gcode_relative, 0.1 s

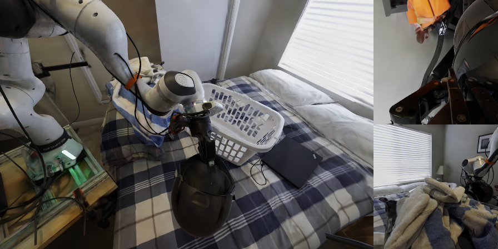R 303 -652 338, -49 -72 -48, 29 39 -87, 8. Camera 94 -728 732, 55 47 -69, 66 -75 1

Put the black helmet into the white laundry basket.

G91 G1 X-0.4 Y-0.1 Z-1.0 A-0.1 B-0.1 C0.0 S0.0
